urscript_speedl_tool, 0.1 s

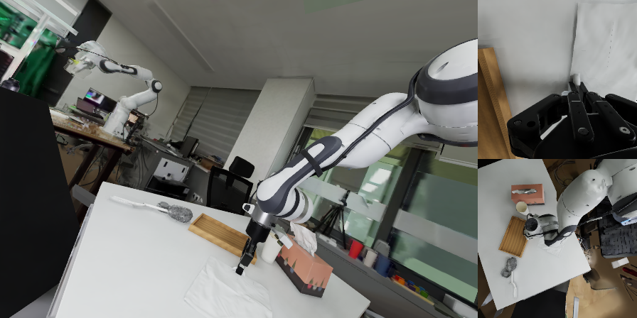R 143 285 541, 0 100 -2, -13 -2 -99, 9. Camera 291, -4 -8 100, 90 -44 0

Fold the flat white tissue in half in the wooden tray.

speedl(in_tool([-0.002, -0.008, -0.051, 0.00, 0.00, 0.00]), a=5)
rq_move(254)
